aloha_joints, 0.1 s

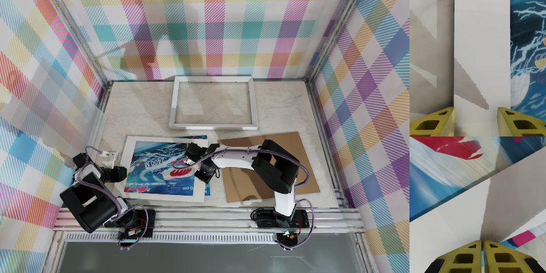R joints 60 108 65 -38 0 2, 185 3 16, 9 14 -99, 85 -53 0, 0. L joints 42 71 24 -29 26 39, 198 386 17, 45 -18 -87, -5 -98 18, 34. Camera -167 -23 960, 50 3 -86, 0 -100 -3
[0.737, 1.245, 0.427, -0.506, 0.458, 0.684, 0.37, 1.043, 1.877, 1.139, -0.669, 0.008, 0.029, 0.00]

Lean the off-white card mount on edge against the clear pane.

[0.694, 1.217, 0.403, -0.500, 0.446, 0.632, 0.37, 1.050, 1.930, 1.127, -0.710, 0.006, 0.036, 0.00]
